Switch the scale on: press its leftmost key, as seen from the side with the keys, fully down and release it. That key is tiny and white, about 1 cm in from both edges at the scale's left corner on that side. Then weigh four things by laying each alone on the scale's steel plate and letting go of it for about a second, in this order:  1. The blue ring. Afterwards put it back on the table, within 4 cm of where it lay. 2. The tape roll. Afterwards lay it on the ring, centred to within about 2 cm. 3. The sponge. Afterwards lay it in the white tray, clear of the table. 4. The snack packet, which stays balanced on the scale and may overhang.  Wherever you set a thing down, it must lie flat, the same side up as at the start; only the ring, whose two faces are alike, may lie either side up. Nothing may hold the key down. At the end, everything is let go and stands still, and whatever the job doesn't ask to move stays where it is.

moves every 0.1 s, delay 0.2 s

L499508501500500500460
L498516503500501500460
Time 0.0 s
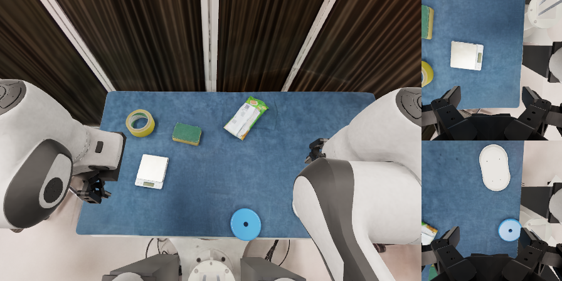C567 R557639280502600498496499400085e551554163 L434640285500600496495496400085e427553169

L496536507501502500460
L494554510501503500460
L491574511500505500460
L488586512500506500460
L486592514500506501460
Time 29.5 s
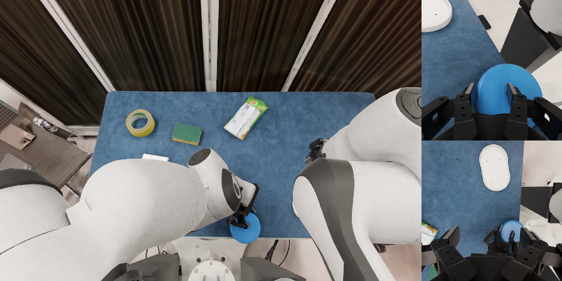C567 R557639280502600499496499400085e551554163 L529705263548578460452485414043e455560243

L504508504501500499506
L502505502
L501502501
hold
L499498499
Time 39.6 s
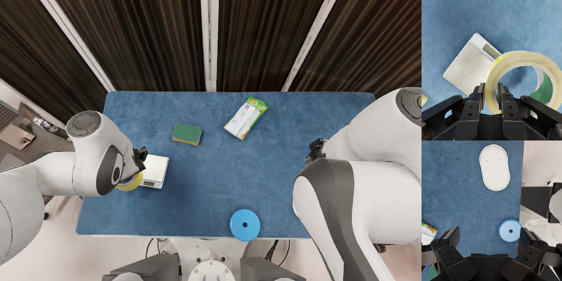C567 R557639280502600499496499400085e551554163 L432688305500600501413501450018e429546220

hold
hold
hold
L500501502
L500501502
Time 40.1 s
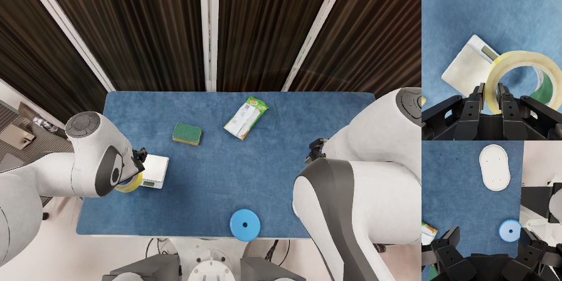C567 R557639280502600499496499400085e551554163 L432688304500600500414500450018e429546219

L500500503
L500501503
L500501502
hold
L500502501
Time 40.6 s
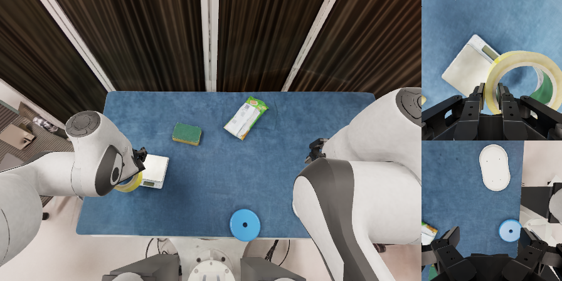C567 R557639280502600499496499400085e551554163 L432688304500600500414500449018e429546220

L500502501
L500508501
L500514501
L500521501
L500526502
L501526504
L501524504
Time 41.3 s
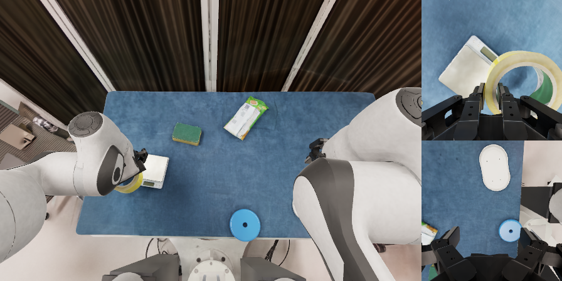C567 R557639280502600498496499400085e551554163 L432692303500600498414499449018e429547223

L501521504
L501518505
L501512505
L501507505
L502504505
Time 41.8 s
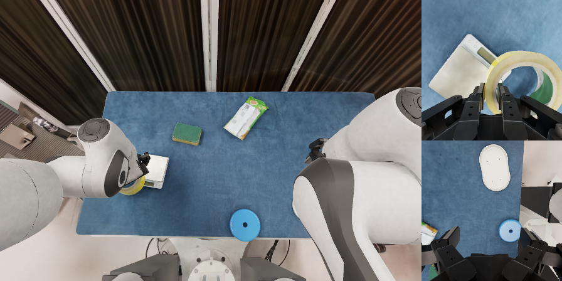C567 R557639280502600498496499400085e551554163 L431699303499600498414498449018e430549230

L502502504
L502501503502500499540
L502501501501501499540
L501501499500501500540
L501501499500501500532
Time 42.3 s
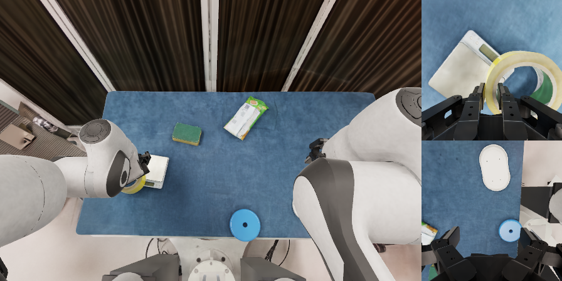C567 R557639280502600498496499400085e551554163 L432700305500600500414499449023e430550232

L501501498500501500523
L500501498500501500513
L500501498
L499501498
L499501498
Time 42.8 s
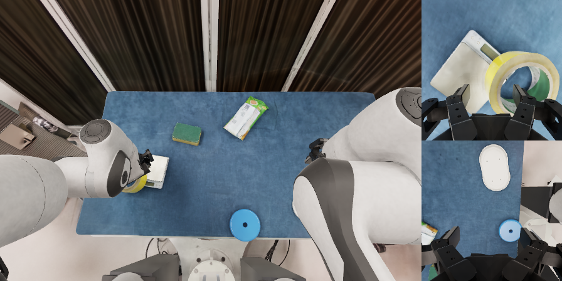C567 R557639280502600498496499400085e551554163 L432700305500600500414500449060e430550232

hold
hold
hold
hold
hold
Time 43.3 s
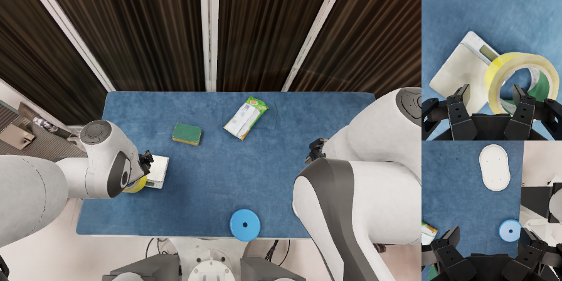C567 R557639280502600498496499400085e551554163 L432700305500600500414500450060e430549231

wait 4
L498493499
L497487498
L489481493501496497500
L481475487502492495500
L466474474503486491500
L455473464504482488500
L455476461504482488500
L461478462504484488500
L480483473503490491500
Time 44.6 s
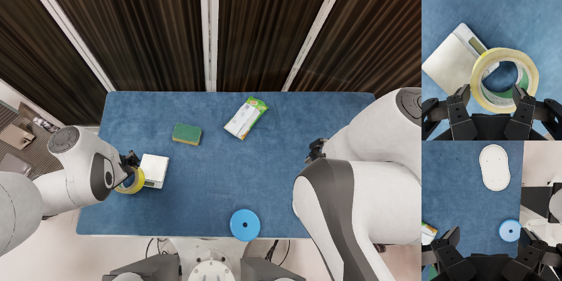C567 R557639280502600498496499400085e551554163 L421695301507600505423509437060e427547224

L496486484502496494500
L506490492500499496500
L509493496499500497500
L508494497499501497500
L508495498
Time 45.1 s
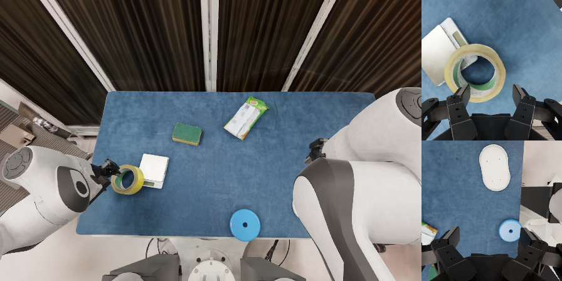C567 R557639280502600498496499400085e551554163 L411692293513599510431516429060e424546213

L507495499
L505495500
L503497500
hold
hold
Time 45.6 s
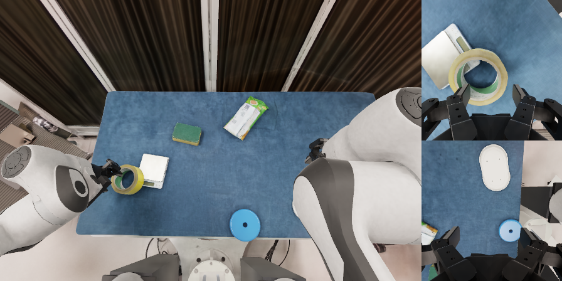C567 R557639280502600498496499400085e551554163 L413690293515598509431517430060e424545211

hold
hold
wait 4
L498507497
L498514493
L497522490
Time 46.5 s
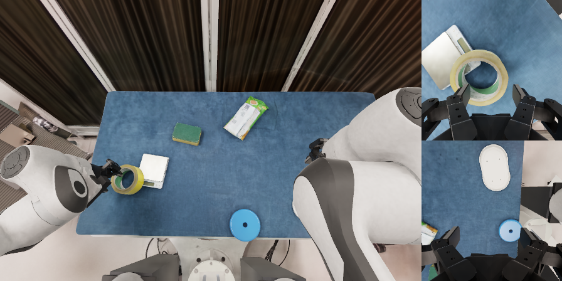C567 R557639280502600498496499400085e551554163 L414690293516598509431518430060e424545211

L495528490500500502500
L494531493499500503500
L493532497499501504500
L493530501499501504500
L492529504499501504500
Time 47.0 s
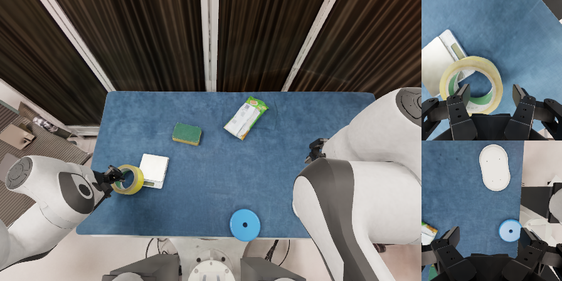C567 R557639280502600498496499400085e551554163 L415697288518598509432519429060e424546217

L492521506499501504500
L491515507499501504500
L492510508500501503460
L493506507500501503460
L494505507500501503460
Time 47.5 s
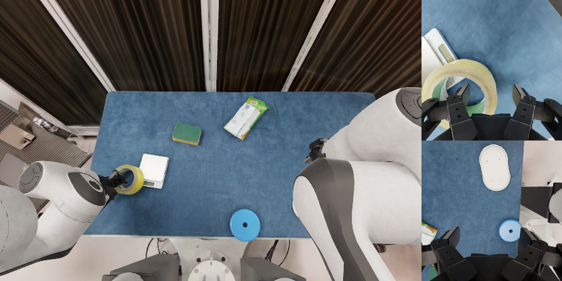C567 R557639280502600498496499400085e551554163 L414703287517598508432518429058e426548225

L495505506500501503460
L496504505500501503464
L497504503500501502474
L499503501499501501482
L500504499499500500482
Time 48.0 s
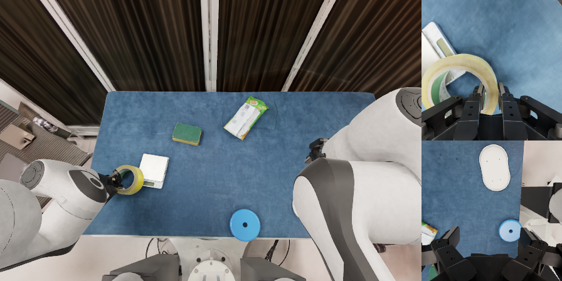C567 R557639280502600498496499400085e551554163 L413703289515598509432517429018e426548227

L500504498499500500482
L500503498
L501503498
L501503497
L501503497
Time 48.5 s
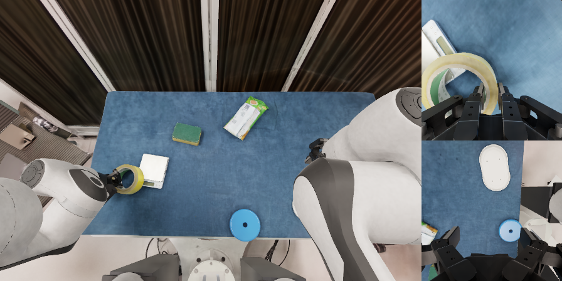C567 R557639280502600498496499400085e551554163 L413703290515598510431517430017e426548227

L501497497
L501491497
L506476502
L512462505
L531457518497508504490
L548456530496516509490
L554461536496519511490
L551468537495517512490
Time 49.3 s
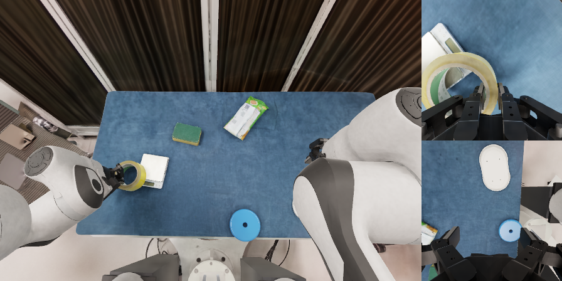C567 R557639280502600498496499400085e551554163 L419697295510599504423510437017e426547223

L529478524496510508490
L509486512497504505490
L494492503498499503490
L489494498498497502490
L489493497499497502490
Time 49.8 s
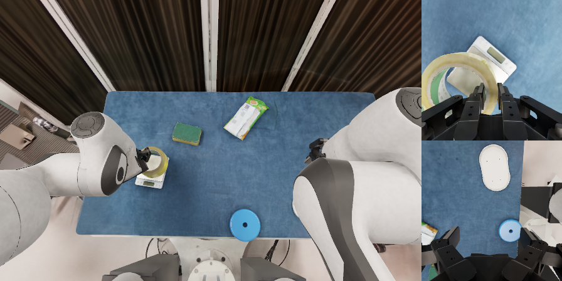C567 R557639280502600498496499400085e551554163 L435690305502600501413502451017e430547222

L489492498499497502490
L491491499500498502490
L494492499
L498492498
L500494497
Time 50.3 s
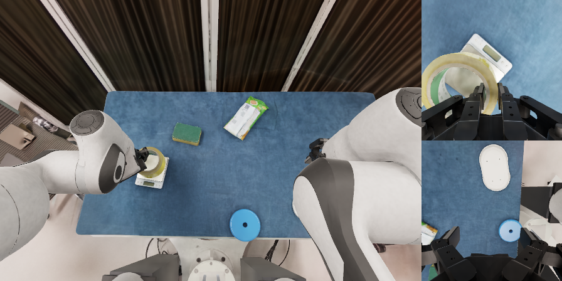C567 R557639280502600498496499400085e551554163 L432690305500600499413500450017e429547222

L501496497
L501499497
L501501496
L501502497
L501502498
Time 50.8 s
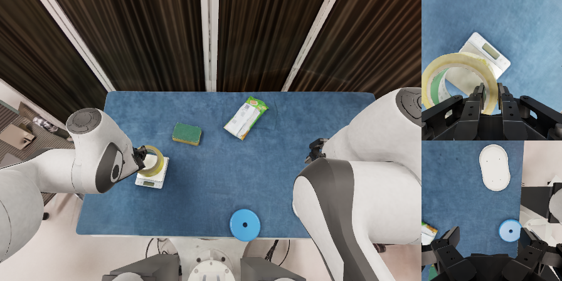C567 R557639280502600498496499400085e551554163 L432688305500600500414499449017e429546220

hold
hold
L501500502
L501500502
L501500502
L501500502
L501500502
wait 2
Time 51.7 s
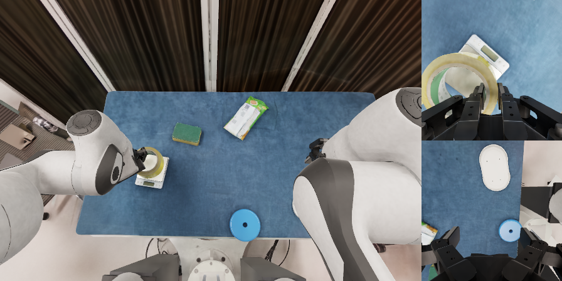C567 R557639280502600498496499400085e551554163 L432688304500600499414499449017e429546220

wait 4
L499507500
L499512500
L498520499
L498527499
L498529500
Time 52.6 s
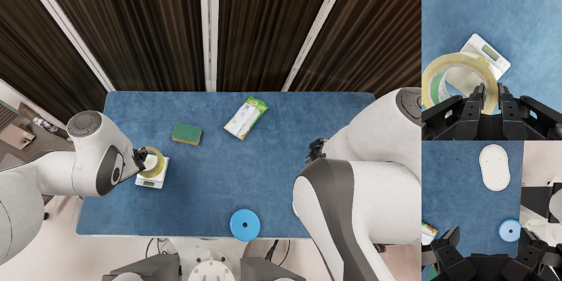C567 R557639280502600498496499400085e551554163 L432689304500600501414500450017e429547221

L498528501
L498525502
L498522503
L499517503
L499512503
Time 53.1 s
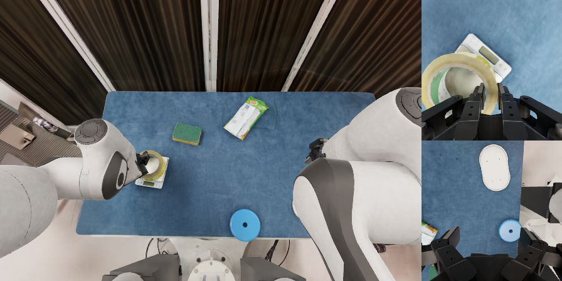C567 R557639280502600498496499400085e551554163 L432697303499600501414500450017e430548227

L499508504
L499506504
L499505504499499499540
L499505504499499499540
L499505504499500499540
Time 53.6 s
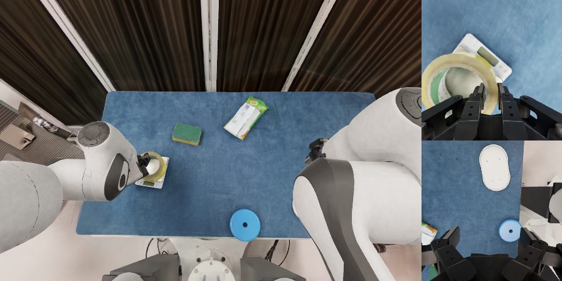C567 R557639280502600498496499400085e551554163 L432699303499600500414499450017e430549230

L499505503499500499533
L499505501499500500523
L499503500499500500514
L499502499499500500505
hold
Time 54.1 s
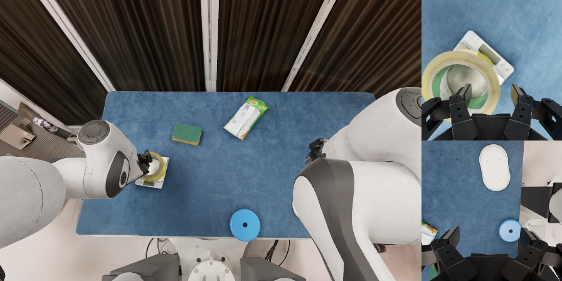C567 R557639280502600498496499400085e551554163 L431700304500600500414500449060e430549231

hold
hold
L500498499
L500498499
L500498499
L500498499
L500498499
L500498499
L500498499
L500498499
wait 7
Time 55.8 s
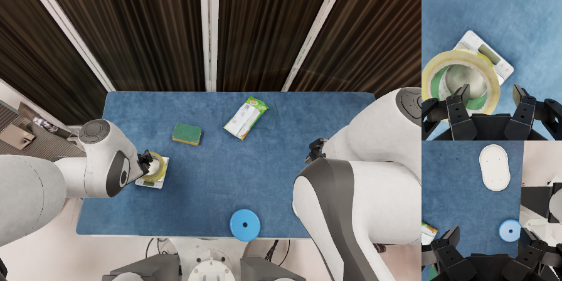C567 R557639280502600498496499400085e551554163 L431700304500600499414499449060e430550232

hold
hold
L500501499500500500460
L500501499500500500460
L500501499500501500460
L500501499500501500460
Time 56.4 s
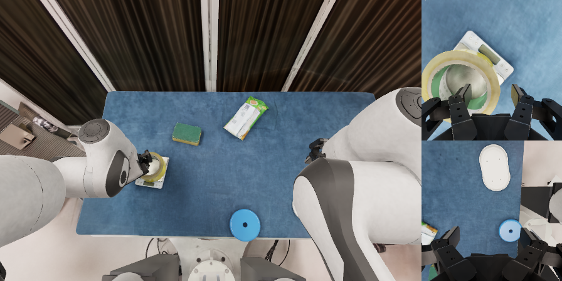C567 R557639280502600498496499400085e551554163 L431700304500600499414499449046e430549232

L500501499500500500464
L500501499500500500474
L500501499500500500483
L500501500501500500483
L500501500501500500483
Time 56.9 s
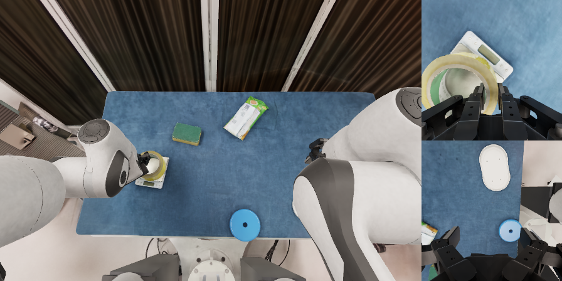C567 R557639280502600498496499400085e551554163 L431700304500600499414499449017e430549231

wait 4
L500495500
L500490500
L504477499
L509465498
L524463494500509500490
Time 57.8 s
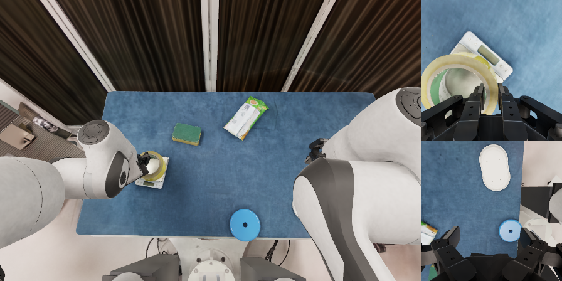C567 R557639280502600498496499400085e551554163 L431699304500600500414500449017e430549230

L537467489500518500490
L557476481500528500490
L571485474500534501490
L581490471499538501490
L584493470499539501490
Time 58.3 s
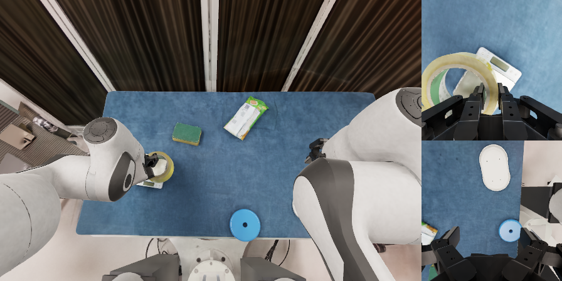C567 R557639280502600498496499400085e551554163 L442691301500600500406500466017e431547221

L584493471499540500490
L583493473499540500490
L582492474499540500490
L583492476499539500490
L584493478499539500490
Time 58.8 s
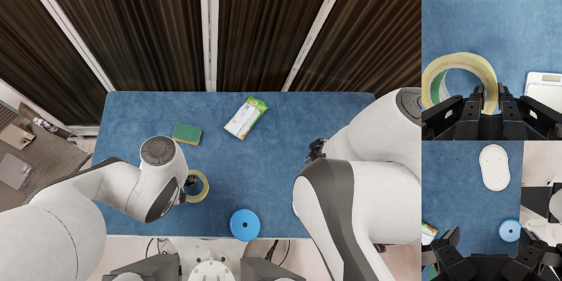C567 R557639280502600498496499400085e551554163 L473691289500600500401500516017e436546217

L586495479499539500490
L577498482498534500490
L568500486498530501490
L545502494498519502490
L526502502498511502490
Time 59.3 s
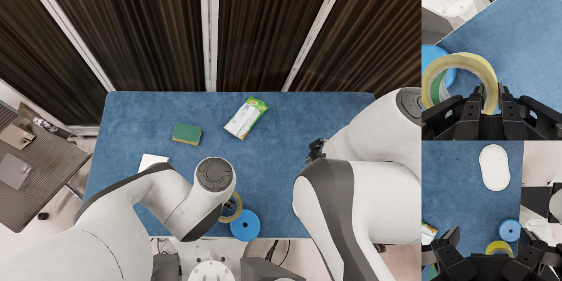C567 R557639280502600498496499400085e551554163 L502689277501600502420500560017e442547216

L512501506498505502490
L506500508498503502490
L505499507499502502490
L504498507
L504499507
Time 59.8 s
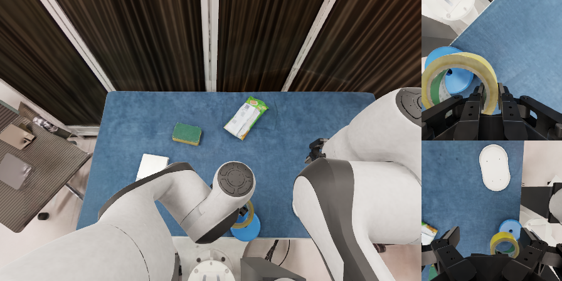C567 R557639280502600498496499400085e551554163 L509690275501600500428501570017e445548219

L503500505
L502501502
hold
L501501498
L500500498
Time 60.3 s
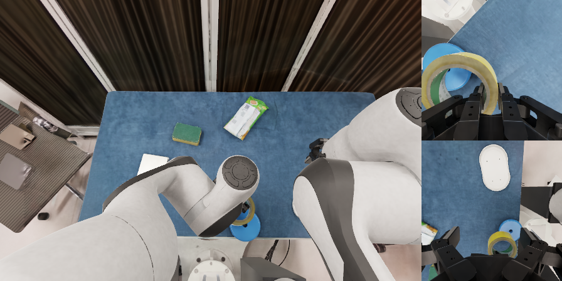C567 R557639280502600498496499400085e551554163 L510689277500600500429500570017e446548221

L500499498
L500499499
hold
hold
hold
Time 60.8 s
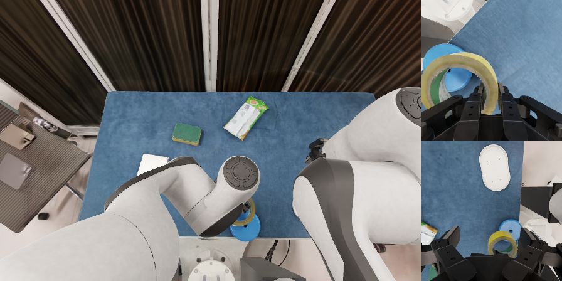C567 R557639280502600498496499400085e551554163 L511690277500600500429500571017e446548221

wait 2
L502502494
L505505490
L511511480
L515517473
L517521471
L517523473
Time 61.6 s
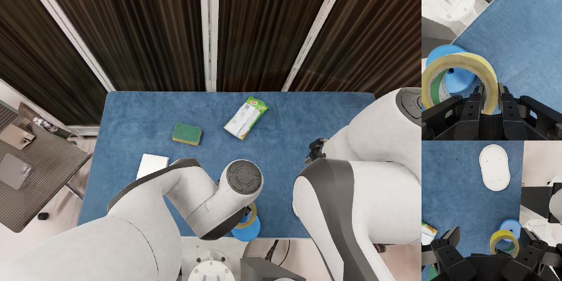C567 R557639280502600498496499400085e551554163 L512690274499600500429499570017e447549221

L513522481
L509522488
L506520494
L504520497
L504515499
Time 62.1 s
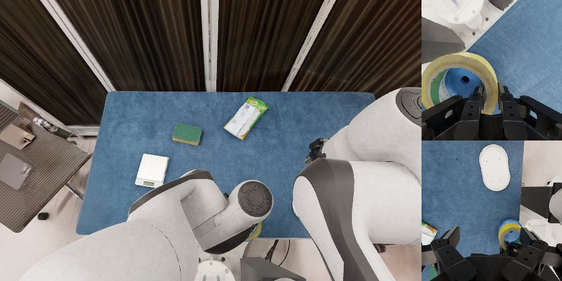C567 R557639280502600498496499400085e551554163 L516697266498600500429499570017e450550223

L503511500
L503507501
L504504501
L504503501500500498540
L504503501500500498540
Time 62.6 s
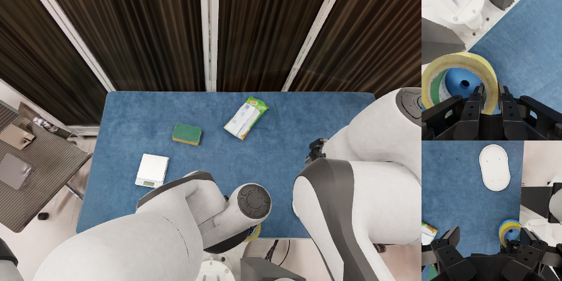C567 R557639280502600498496499400085e551554163 L516700265498600500429499570017e452551226

L503503501500500498540
L501504500500500499533
L500504499499500500523
L499503499499500500514
L499502500500500500505
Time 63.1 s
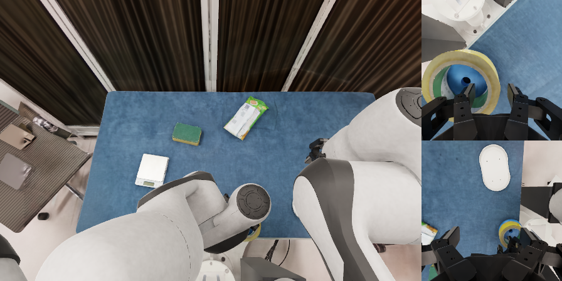C567 R557639280502600498496499400085e551554163 L517700266500600500429500570051e452552227

hold
hold
hold
hold
hold
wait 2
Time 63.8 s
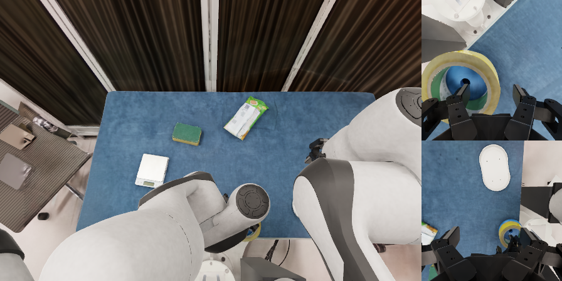C567 R557639280502600498496499400085e551554163 L517701266500600500429500570060e453552227

L500492499
L500486499
L500474499
L499462499
L488452499499496501500
L476445499499494501500
L455440500499484501500
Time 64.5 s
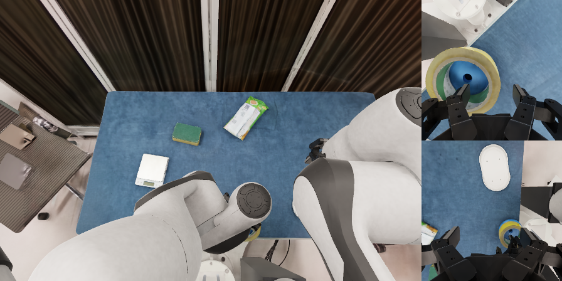C567 R557639280502600498496499400085e551554163 L518695266501600500427500568060e449550222

L436439499500476501500
R494504505 L422438498500470501500
R487509509 L415437496500467500500
R471520521500502500500 L415436494500465499500
R457530532500503500500 L417436492500465499500
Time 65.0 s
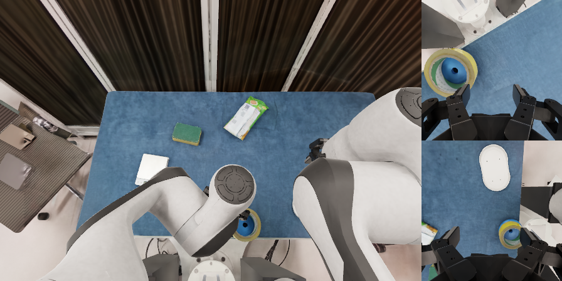C567 R557639280502600498496498400085e551553164 L503678270499600500413499549060e437546204

R443541542500505501500 L420437491501464498500
R435547549499505501500 L422439490501464498500
R432550553499506501500 L424441490501465497500
R430549557498506501500 L424442490501465498500
R429550559498506502500 L424444491501465498500
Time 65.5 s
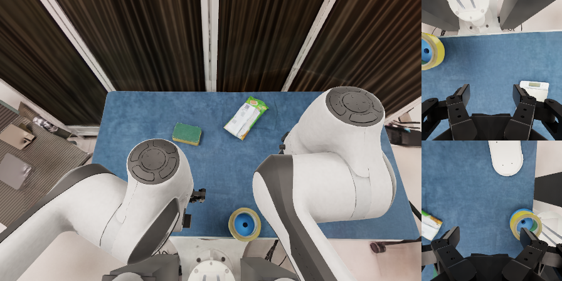C567 R542650290502600501493501400085e551549177 L473657274498600499400498504060e422551176

R428550560498506502500 L426444492500466499500
R428551561498506502500 L428443493500466498500
R429551561499506501500 L430442495500466498500
R429552562499506501500 L431442496499466498500
R429553562499506501500 L432442497499466498500
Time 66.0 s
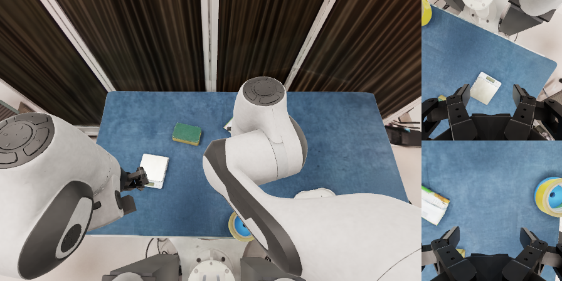C567 R518666308502600500488500401085e547546208 L443637275498600501409499459060e423561157

R428553562499506501500 L433443497498467498500
R428554563500506501500 L435443498498467498500
R428554563500506501500 L444450499497471497500
R428554563500506501500 L452457501496475497500
R437549558501506501500 L473473501496484497500
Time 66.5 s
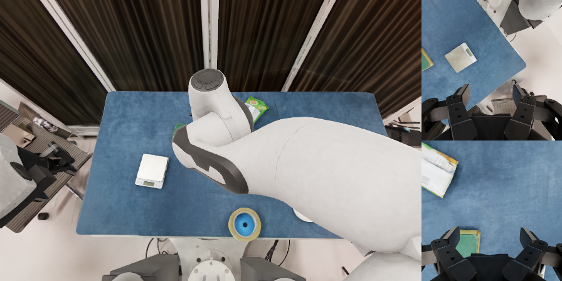C567 R493682325501600499483500402085e542556238 L414616276498600503436501423060e432562155

R446544553501505500500 L489485501496492497500
R466531539500504499500 L501494499496498497500
R482519527500503498500 L506497497496500498500
R493509518 L507497495497501498500
R499503513 L507497495497502498500
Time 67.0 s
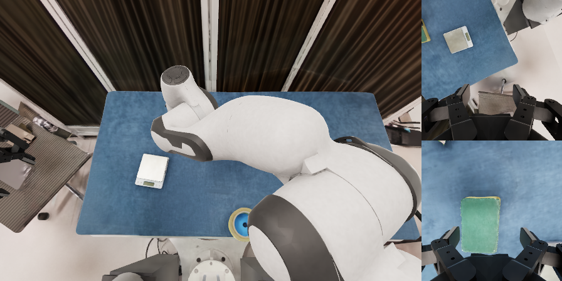C567 R474697340498600499478499402085e533572257 L403608278498600503452501413060e435558161

R500501509 L507497496498502498500
R500501507 L506498498
R499502505 L505499500
R498503503 L504500501
R499503502 L502500501
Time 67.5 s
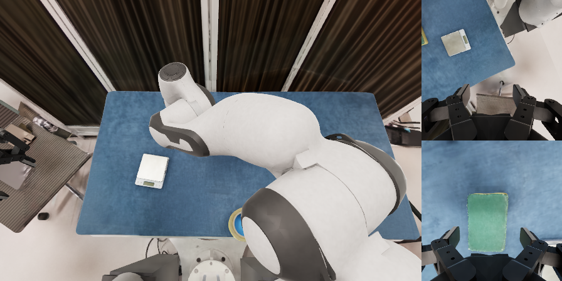C567 R473698343500600500477500403085e532576259 L405607276499600500451499413060e434558161

R500502501
hold
hold
hold
hold
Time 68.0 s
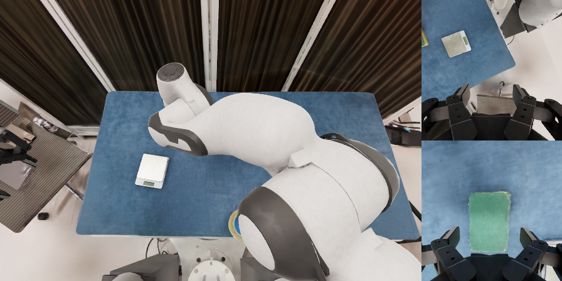C567 R472699344501600500476500403085e531577260 L405607276499600500451499413060e434558161

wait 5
R501503499
R501508499
R501514500
R502520500
R501522501
